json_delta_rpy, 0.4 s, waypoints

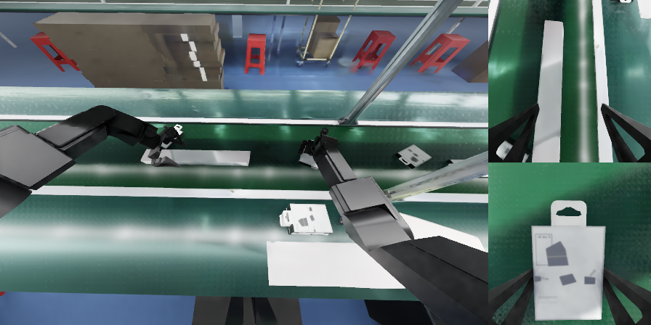R 608 -320 11, 31 -14 -94, -42 -91 0, 94. L 522 277 138, 0 -58 -82, -100 -1 0, 99. Base. Camera 219 23 590, 51 0 -86, 0 -100 0

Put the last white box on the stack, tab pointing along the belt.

{"right": {"position": {"x": 2.7, "y": -1.3, "z": 9.6}, "rotation": {"roll": -0.1, "pitch": -0.1, "yaw": 0.0}, "grip": 0.92}, "left": {"position": {"x": 0.0, "y": 0.0, "z": -0.2}, "rotation": {"roll": 0.0, "pitch": 0.0, "yaw": -0.1}, "grip": 1.00}}
